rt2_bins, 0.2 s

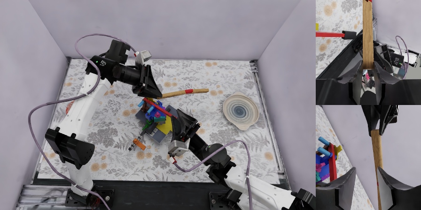R 278 -45 273, 66 72 19, 27 -47 84, 36. L 345 21 315, 1 -86 -50, -12 -50 86, 17. Camera -5 10 909, 46 2 -89, 2 -100 0

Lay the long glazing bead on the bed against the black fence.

0 128 128 128 128 128 128 156 118 126 126 125 146 141 244
